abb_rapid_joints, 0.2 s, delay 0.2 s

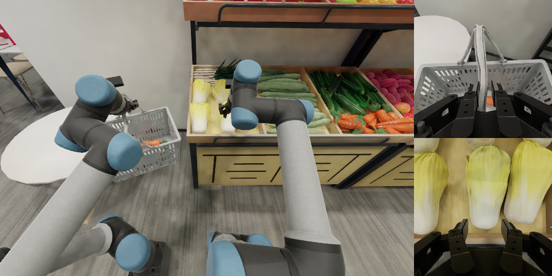R joints -186 -105 88 -99 -88 -5, 475 -153 374, 44 0 -90, 0 -100 0, 49. L joints -211 -120 97 -100 -57 -43, 434 306 428, 67 24 -71, 37 -93 4, 17. Camera -102 -26 827, 69 -2 -72, -1 -100 2
T_ROB_R: MoveAbsJ [-185.7,-104.9,88.3,-99.1,-87.6,-5.3], vmax, fine, tool0;
T_ROB_R: g_MoveTo 48.5;
T_ROB_L: MoveAbsJ [-210.6,-119.9,97.1,-99.9,-57.0,-43.4], vmax, fine, tool0;
T_ROB_L: g_MoveTo 17.4;

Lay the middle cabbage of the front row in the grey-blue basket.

T_ROB_R: MoveAbsJ [-184.6,-104.6,90.9,-102.3,-88.9,-2.5], vmax, fine, tool0;
T_ROB_R: g_MoveTo 84.7;
T_ROB_L: g_MoveTo 0.1;
